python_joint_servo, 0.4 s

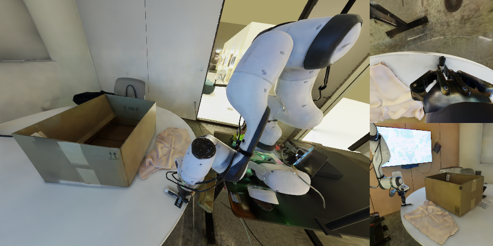R joints 31 34 3 -129 -23 164 71, 428 310 14, 8 -3 -100, 26 96 -1, 16. Camera 454 536 553, 4 -85 -53, -98 -13 14
arm.servo_j([0.543, 0.585, 0.054, -2.258, -0.409, 2.868, 1.234])
arm.gripper.move(0.016)

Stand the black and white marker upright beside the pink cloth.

arm.servo_j([0.489, 0.522, 0.124, -2.232, -0.374, 2.713, 1.133])
arm.gripper.move(0.000)
